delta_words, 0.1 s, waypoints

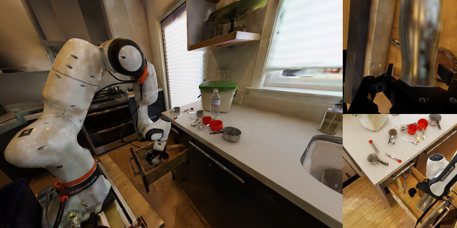R -176 611 561, -35 94 -5, 69 29 66, 86. Camera 379, -4 40 91, 100 9 0

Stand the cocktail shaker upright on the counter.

R right 2 down 24 away 2 tipaway 1 tipright 2 close 1
